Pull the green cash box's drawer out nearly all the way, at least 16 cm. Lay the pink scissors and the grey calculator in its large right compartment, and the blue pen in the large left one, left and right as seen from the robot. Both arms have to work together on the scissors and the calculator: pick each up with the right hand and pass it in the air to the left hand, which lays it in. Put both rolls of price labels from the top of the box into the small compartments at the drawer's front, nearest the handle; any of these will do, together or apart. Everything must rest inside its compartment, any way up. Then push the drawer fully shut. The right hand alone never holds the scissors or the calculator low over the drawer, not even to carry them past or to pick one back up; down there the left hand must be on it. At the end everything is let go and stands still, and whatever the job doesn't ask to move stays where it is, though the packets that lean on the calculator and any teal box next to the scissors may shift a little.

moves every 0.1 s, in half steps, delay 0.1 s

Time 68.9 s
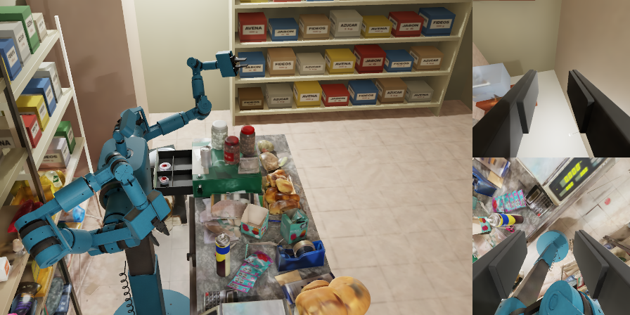C535 R436769517528596503439520423042e353719481 L520737812585474455474404507027e454796782

L608398242493554509500e547372367
L571406247503548510500e526388380
L537424276509540507500e510408401
L514444329510530505500e502432426
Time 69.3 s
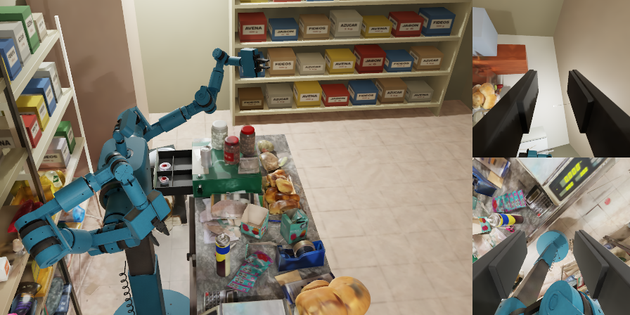C535 R436769517528596503439520423042e353719481 L541718761565478427487402518027e464772757

L504468398506518502500e500462456
L499488464502506500500e500486482
L499498494
hold
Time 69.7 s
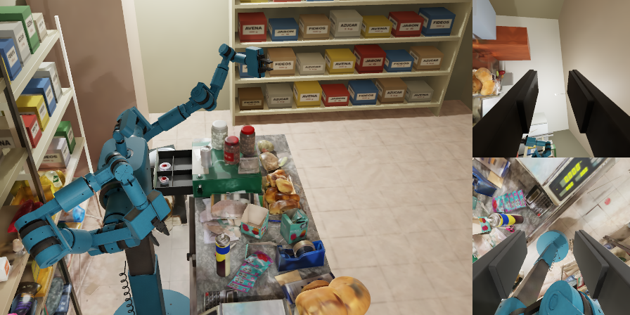C535 R436769517528596503439520423042e353719481 L542712743557482420490402516027e464764748

hold
hold
L506506495500500502500e500500498
L524524482503500508500e502504494
L545548464507500517500e503506490
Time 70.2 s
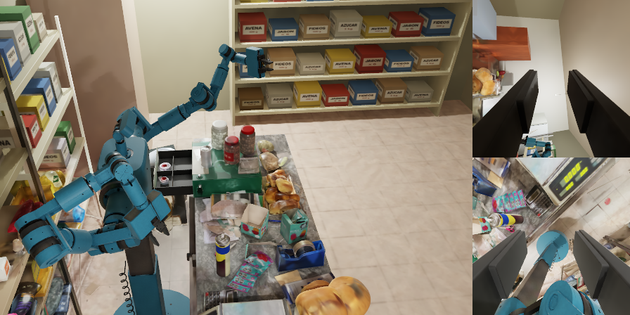C535 R436769517528596503439520423042e353719481 L543713742557483420492402515027e465764747

L565576447512500525500e505510484
L574600432517498532500e506512480
L579628416523498536500e506516472
L580656404529498539500e506518470
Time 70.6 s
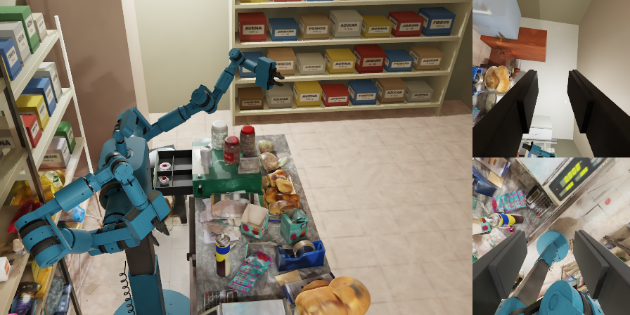C535 R436769517528596503439520423042e353719481 L558732730560503420512401505027e466766744

L571676400535498539500e507520466
L559694399541500536500e507522464
L545706399548502532500e507522462
L526710404554504529500e505524460
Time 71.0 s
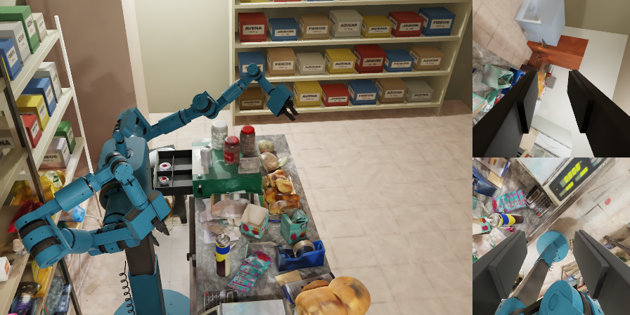C535 R436769517528596503439520423042e353719481 L573771709556542428539411478027e467770737

L510706408558506521500e506528456
L497696415559512513500e504532454
L488684431562516507500e503526464
L480668430560522501500e501526462
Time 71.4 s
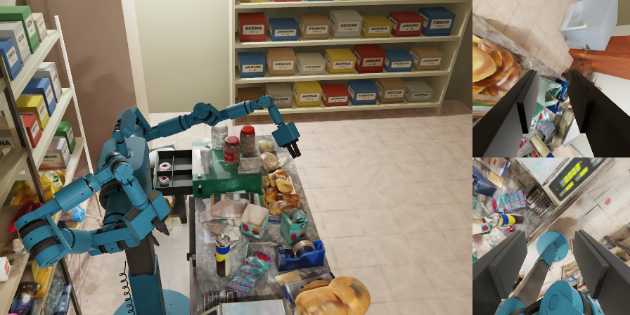C535 R436769517528596503439520423042e353719481 L575814690544575451547434441027e468775728

L472652429556526497500e503530468
L470632431553530492500e505538482
L465608413543536490500e504546476
L461596408537538487500e500532472
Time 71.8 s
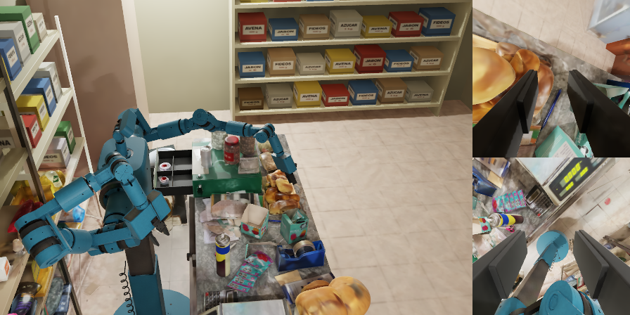C535 R436769517528596503439520423042e353719481 L570843677541588477531463412027e468779721

L462582423531534489500e498520478
L463562433523530490500e498516478
L467550443519526492500e497512484
L475536458513520493500e497510486
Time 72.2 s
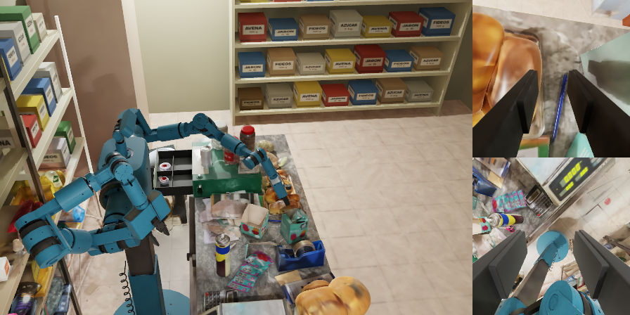C535 R436769517528596503439520423042e353719481 L563859662545588486506482402027e468784716

L484520473506512497500e499506492
L495508492e498502496
hold
hold
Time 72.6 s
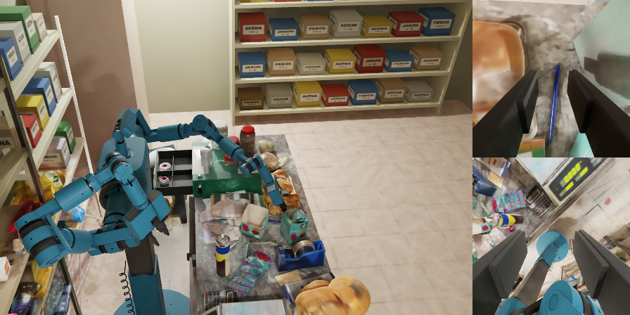C535 R436769517528596503439520423042e353719481 L560863657546588486498486401027e467785714

hold
hold
L500510498
L500520496
L500524496
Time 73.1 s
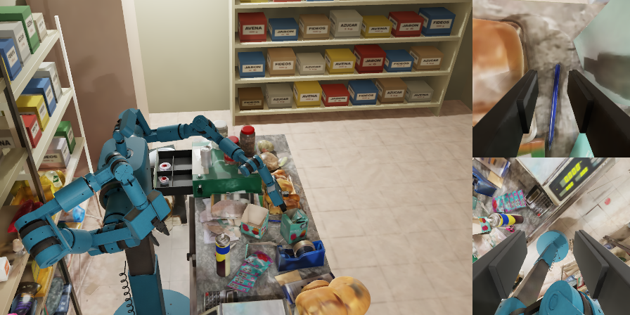C535 R436769517528596503439520423042e353719481 L560864656545588486498485401027e467786714

L502522496
L502520496
L500518496e497504488
L500512498e497498492
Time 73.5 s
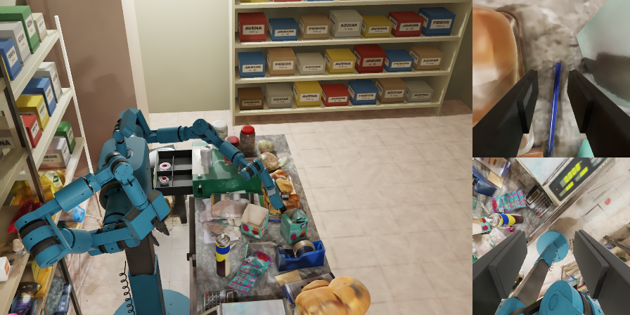C535 R436769517528596503439520423042e353719481 L561869656545588486498485401027e467790712

L500510500
L500512498
L500512496
L500512496
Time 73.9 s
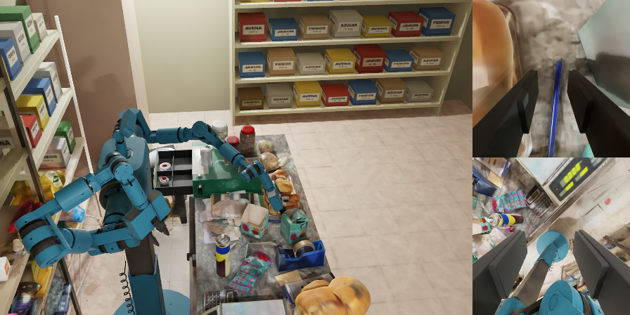C535 R436769517528596503439520423042e353719481 L561871655545588486498485401027e467791710

L500512498
L500510498
L500508498
L500506498
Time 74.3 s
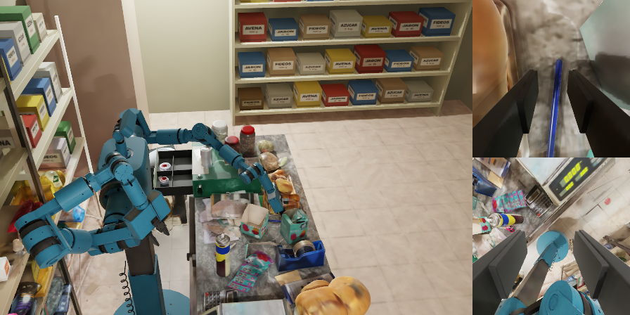C535 R436769517528596503439520423042e353719481 L561873655545588486498485401027e466793709

L500506500
L500506498
L502506498
L500506498
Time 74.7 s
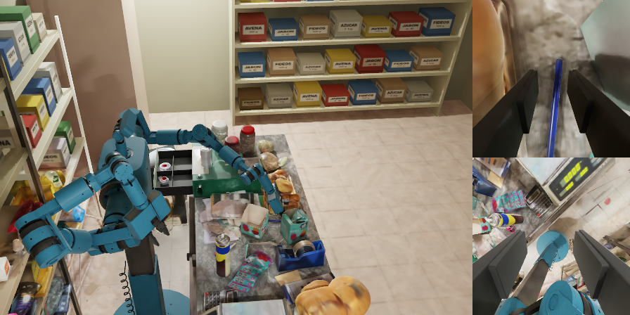C535 R436769517528596503439520423042e353719481 L561874654546588486498485401027e466794708

L500506500
L500506500
L500506500
L500504500
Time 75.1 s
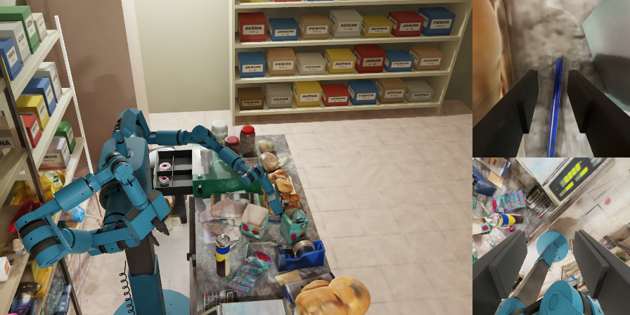C535 R436769517528596503439520423042e353719481 L561876654545588486498485401027e466795708

L500504498
L500506498
L500506500
L500504500
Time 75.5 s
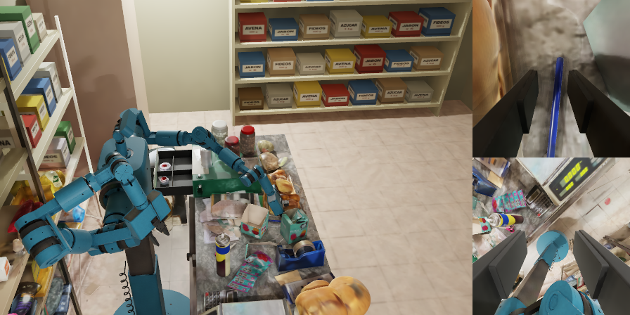C535 R436769517528596503439520423042e353719481 L561876654545588486498485401027e466796707

L500504498
hold
hold
hold
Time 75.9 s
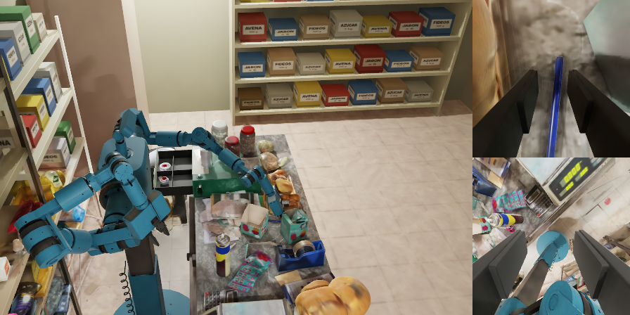C535 R436769517528596503439520423042e353719481 L561877654546588486498485401027e465797707

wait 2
L500502500
L500506500
L500506500
L500506500
L500504500
L500504500
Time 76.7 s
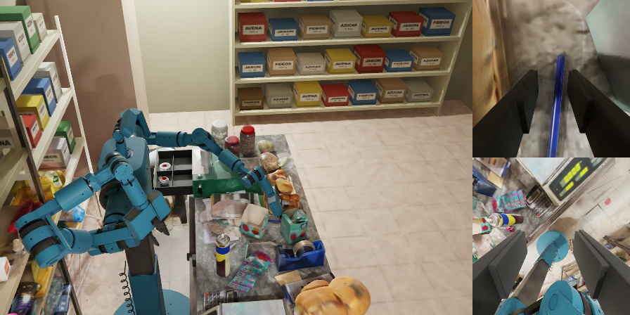C535 R436769517528596503439520423042e353719481 L561878654545588486498485401027e465798706

L500504500
L500506500
hold
hold
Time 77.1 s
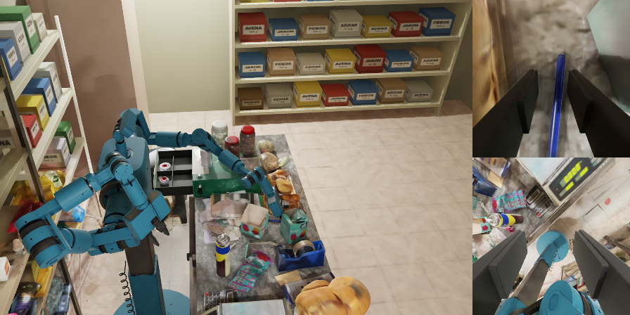C535 R436769517528596503439520423042e353719481 L561879654546588486498485401027e465798706

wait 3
L500500500500500500495
L500500500500500500495
L500502500500500500495
L500502500500500500495
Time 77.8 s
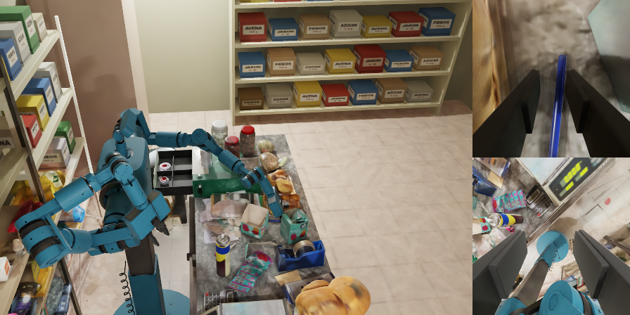C535 R436769517528596503439520423042e353719481 L561879654546588486498486401024e465798706

L500500500500500500495
L500502500500500500495
L500502500500500500495
L500502500500500500495
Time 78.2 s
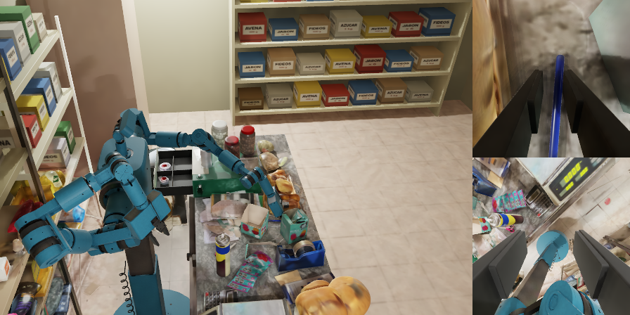C535 R436769517528596503439520423042e353719481 L562879654546588487499486401018e465799706

L500502498500500500495
L500500498500500500495
L498500498500502500495
L498500500500500500495
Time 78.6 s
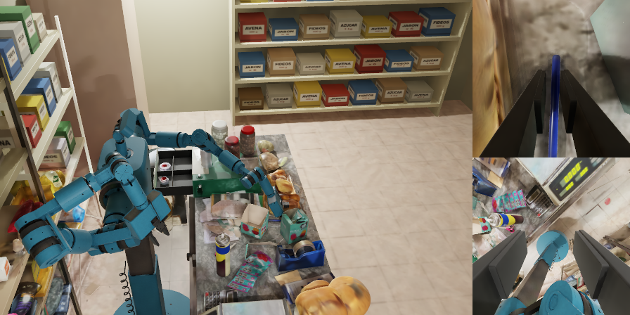C535 R436769517528596503439520423042e353719481 L562879654546588487499486401013e465799706

L500500500500500500495
L500500498500500500495
L500500500500500500495
L500500500500500500495
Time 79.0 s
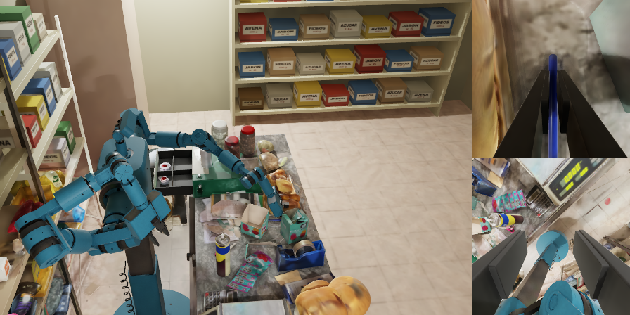C535 R436769517528596503439520423042e353719481 L562879654546588487498486401007e465799706

L500500500500500500495
L500500500500500500507
L502470502e505474510
L501400510e511420531
L497348516e512378547
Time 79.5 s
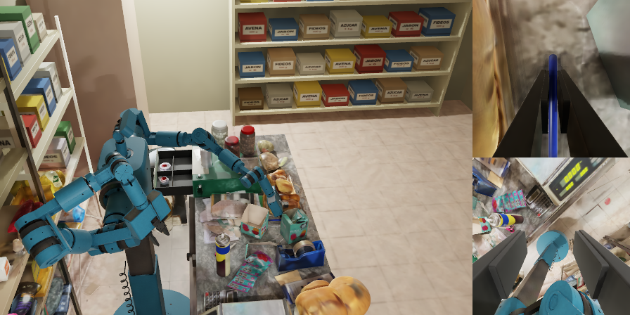C535 R436769517528596503439520423042e353719481 L561875654545588487498486401007e466795707

L497366514e505396539
L500436506e500452518
L502486502
hold
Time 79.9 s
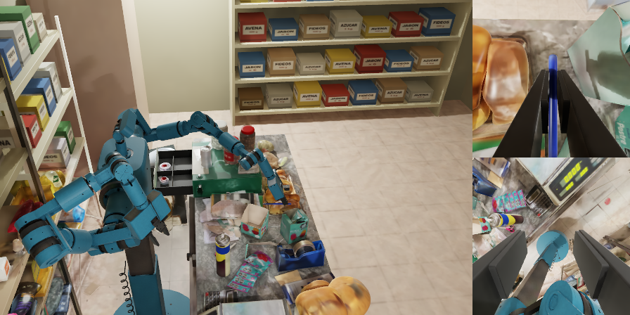C535 R436769517528596503439520423042e353719481 L561854657546588487498486401007e467779713

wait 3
L513494513500498496500e501498506
L552478548499494488500e502498518
L600454599500490476500e505496533
L638426654505484464500e506496547
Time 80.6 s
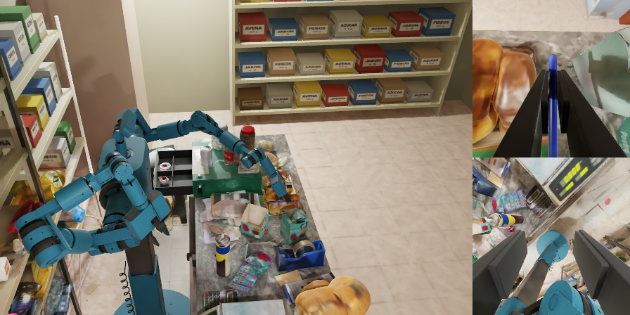C535 R436769517528596503439520423042e353719481 L568851663552585487500485401007e467778716

L657394706510482455500e505496559
L662360752517482445500e504494573
L589412660513488467500e502496546
L574392677517488465500e500496548
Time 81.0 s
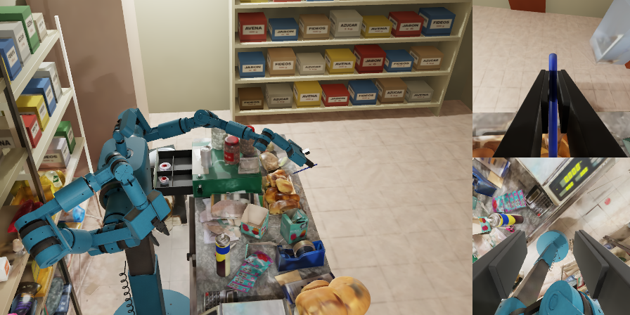C535 R436769517528596503439520423042e353719481 L597830701576565499507491401007e468777727

L595314763533488445500e498494572
L554370691523490464500e498496550
L527360679529492466500e496498550
L518278742550492450500e490500571
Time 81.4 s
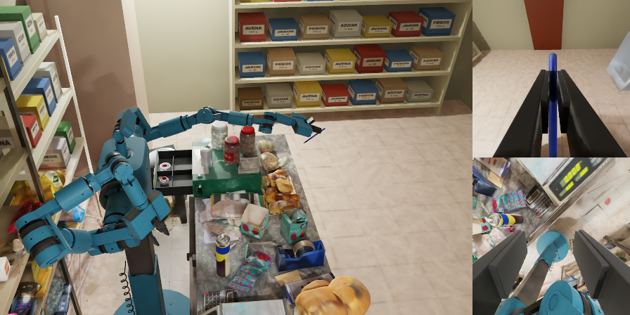C535 R436769517528596503439520423042e353719481 L612803742591540514514504401007e468776738

L500350669535490467500e492496553
L479354637541494471500e490498549
L456288663563498461500e482496569
L431272659573496462500e478496576
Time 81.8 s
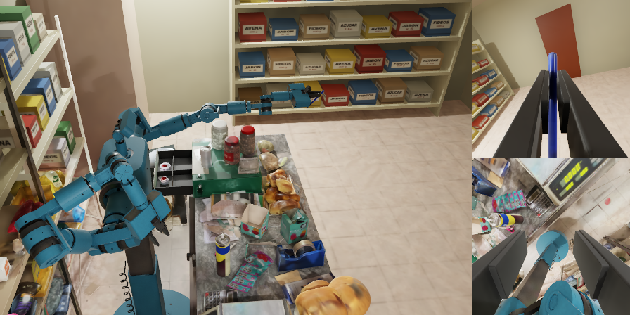C535 R436769517528596503439520423042e353719481 L611760783597501525523535409007e465777752

L425314600573498472500e478498566
L425346560570498480500e477500560
L435386529563500487500e478500550
L451422508553500494500e483498539
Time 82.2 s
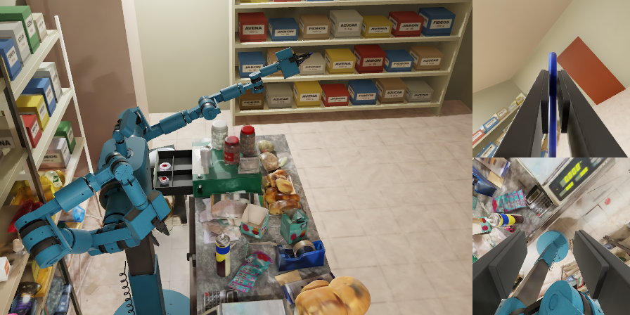C535 R436769517528596503439520423042e353719481 L597722802594471518534568435007e461776765

L464450499536500497500e486498527
L480474496522500498500e491500515
L492492499508500499500e496500506
hold
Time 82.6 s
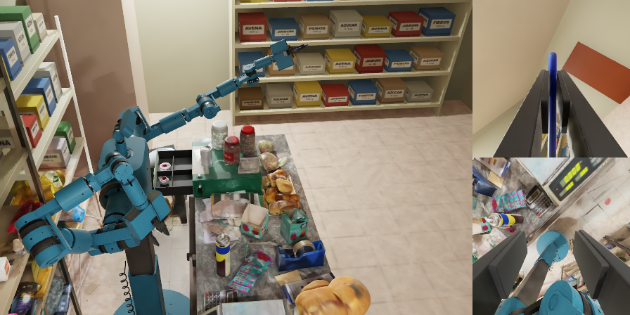C535 R436769517528596503439520423042e353719481 L590711802593464508536583457007e458776771

hold
hold
hold
L495500508e498500506
L483500531e492510519
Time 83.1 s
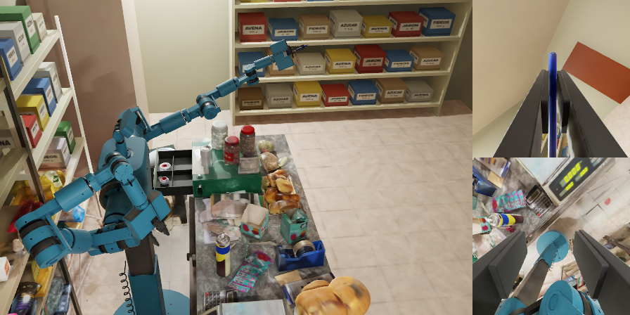C535 R436769517528596503439520423042e353719481 L589711802593464508536583457007e458776772

L467504559502498496500e485522537
L447506584502498494500e478538552
L430512598504498494500e464548569
L413518603510498495500e453556580
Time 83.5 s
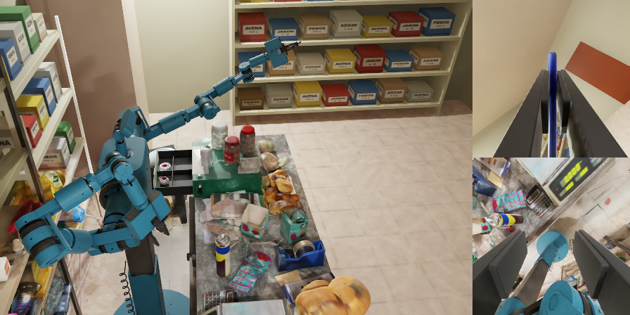C535 R436769517528596503439520423042e353719481 L580711815592461508539582458007e454782781

L400526596516500495500e438564589
L387532585518504498500e422568596
L379546558524508504500e404568596
L377560526527510508500e390564593
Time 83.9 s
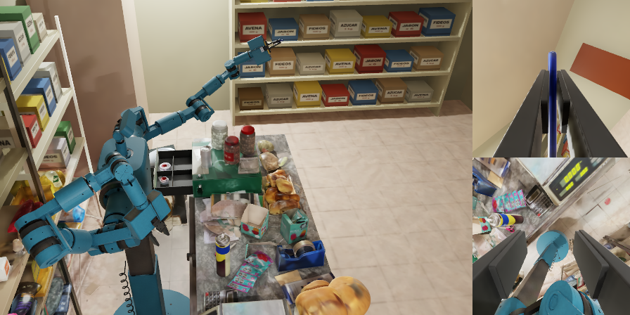C535 R436769517528596503439520423042e353719481 L558716833591458500540586468007e439795799

L378580496533516515500e370560592
L381606464534522523500e357546582
L381630438534526529500e345534573
L382652418531530537500e341518559
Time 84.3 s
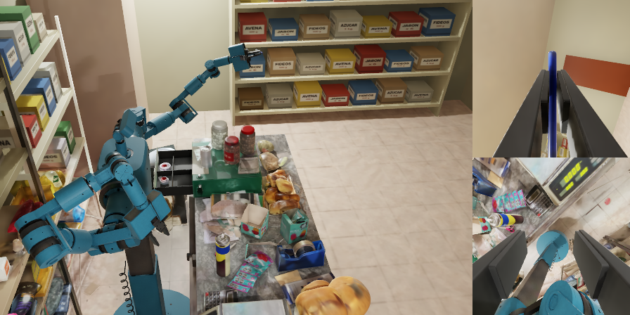C535 R436769517528596503439520423042e353719481 L531734828593471477525595484007e412805817

L372678401528534547500e333500548
L360690394522536552500e335484534
L345696389515538557500e340466521
L328688391509538561500e349452507
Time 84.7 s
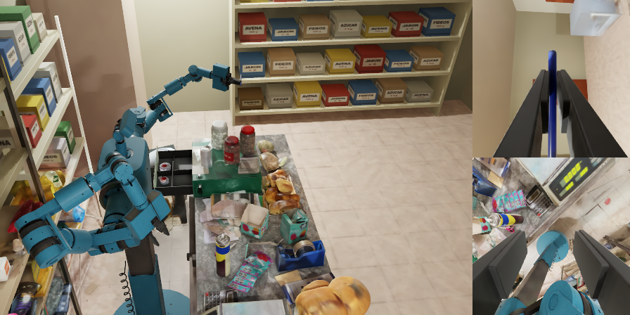C535 R436769517528596503439520423042e353719481 L503771805586510450490599501007e378805826

L316670396503536562500e362440497
L317638406497530558500e379434486
L313608412491526555500e389430479
L322584415488524553500e408428474
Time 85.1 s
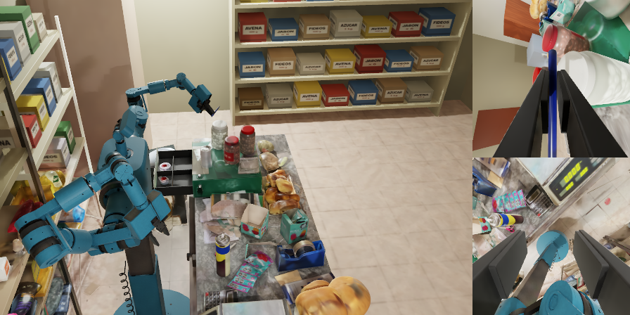C535 R436769517528596503439520423042e353719481 L464804782558542430449586510007e350793825

L342556427486520547500e426432474
L367532437485516541500e442438473
L394518449487510533500e458448476
L429508466490506521500e469464481
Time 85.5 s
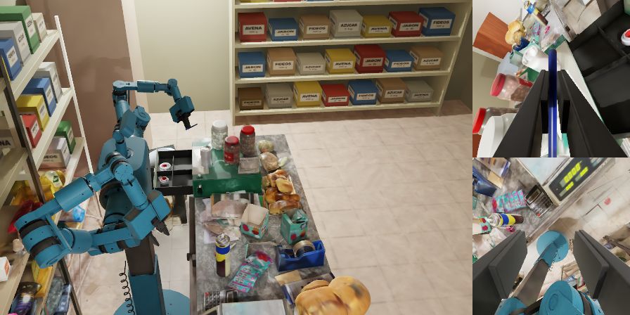C535 R436769517528596503439520423042e353719481 L433814766531549419426566511007e335780820

L457502480493504511500e483480489
L485502493e494492496
hold
hold
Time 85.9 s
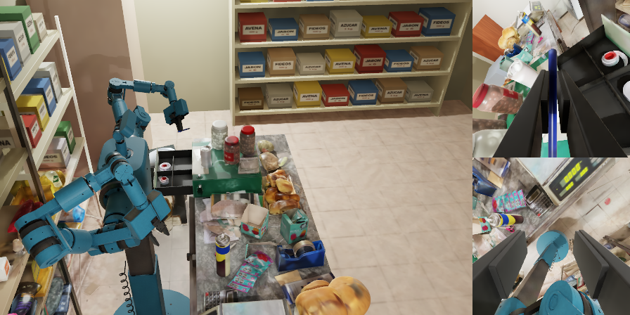C535 R436769517528596503439520423042e353719481 L425815763525548416421560510007e331776818

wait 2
L500528496503496506500e500504500
L497594488514490519500e502512502
L490654475522486528500e504522504
L481668464524486526500e505528506
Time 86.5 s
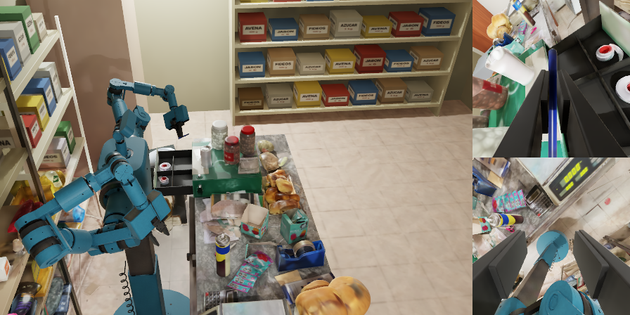C535 R436769517528596503439520423042e353719481 L424825761525554419417554510007e331776818

L477640462521488518500e504528504
L484580473511494509500e502518502
L493526487e502506502
L498504498
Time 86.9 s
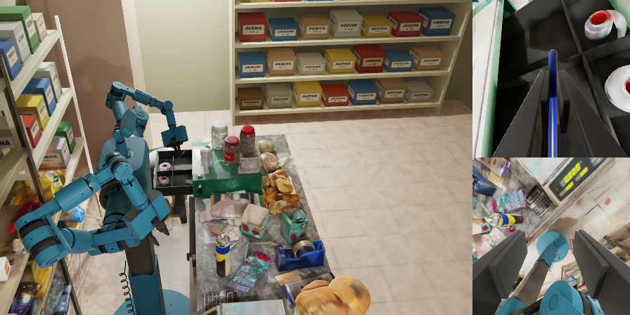C535 R436769517528596503439520423042e353719481 L421854755523568430409540509007e332781819

hold
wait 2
L502524500e508504505
L504570502e523512510
L500578504e525514512
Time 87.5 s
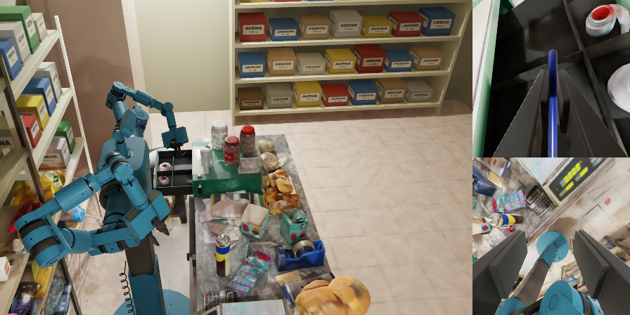C535 R436769517528596503439520423042e353719481 L421858755523568431409540509007e333782820

L496542502e512506505
L496510500
hold
hold
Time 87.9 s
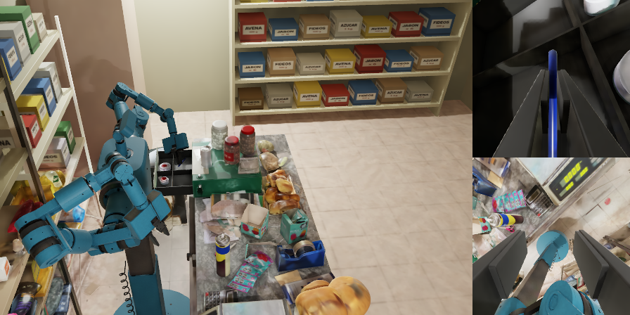C535 R436769517528596503439520423042e353719481 L421866755523568431409540509007e336784821

hold
L500500500500500500514
L500500500500500500514
L500500500500500500506
hold
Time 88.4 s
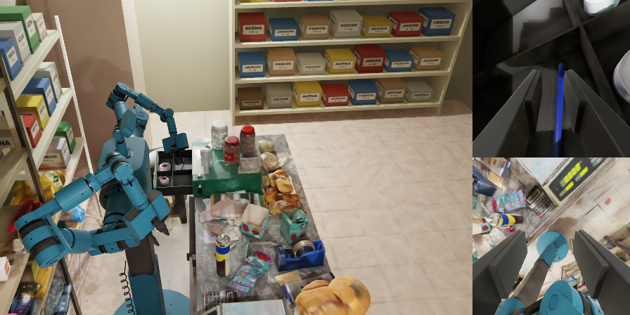C535 R436769517528596503439520423042e353719481 L421866755523568431409540509020e336784821

hold
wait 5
L502474500e490496495
L502428500e475488488
L502422502e473488488
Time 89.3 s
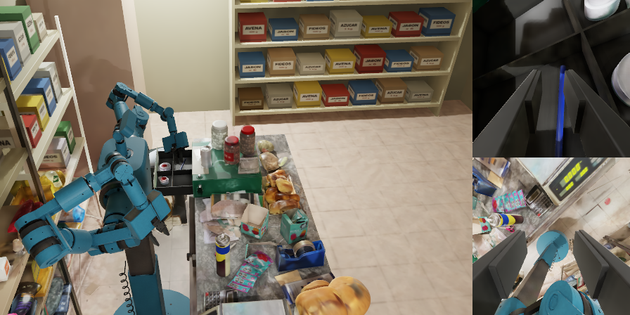C535 R436769517528596503439520423042e353719481 L421862755522568430408539509020e335783821

L500464502e485494493
L500492500
hold
hold
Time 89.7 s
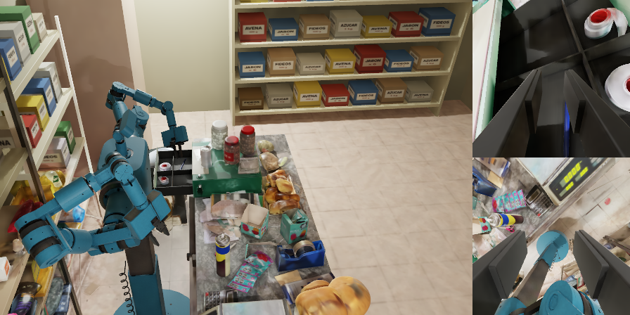C535 R436769517528596503439520423042e354719480 L421854755522568430409540510020e332782819

hold
R504506502504502500500e504502494
R517522509516506505500e522508478
R531544519529514510500e544518457
R542566530545522518500e561534439
R547584540556528527500e573552424
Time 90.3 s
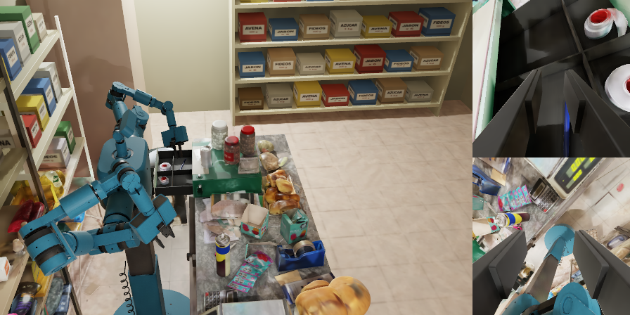C535 R440773519525596512434526429042e358721476 L421854755522568430409540510020e332782819

R546596548565538536500e579572416
R544602554571548544500e575594414
R541604558574554552500e567612415
R535604557577560563500e554630424
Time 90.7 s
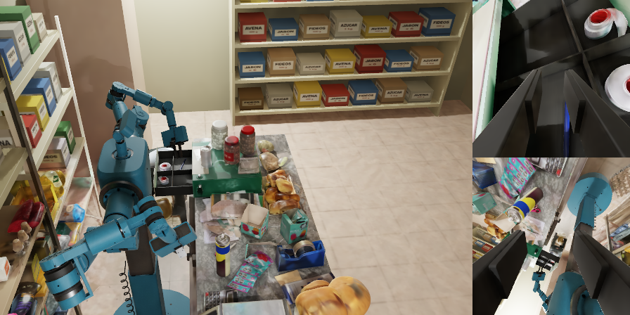C535 R452795530511582556408530474042e375739457 L421854755522568430409540510020e332782819

R528600552576566573500e534642435
R526596544570568576500e510644449
R519598538567566582500e491648463
R514596527563564584500e470640477
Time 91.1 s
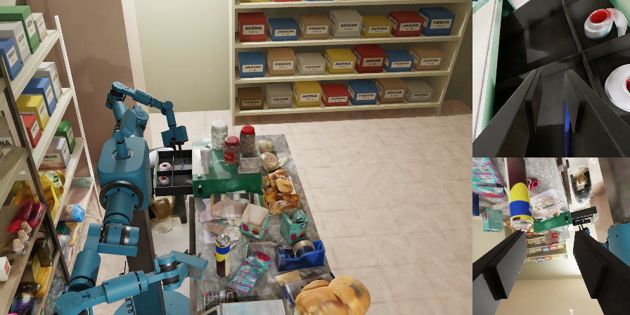C535 R459816541514546588407475527042e380768445 L421854755522568430409540510020e332782819

R507594515559562583500e451628492
R499588508554556575500e442608503
R496580502545548566500e439586511
R492568499536538555500e445566513
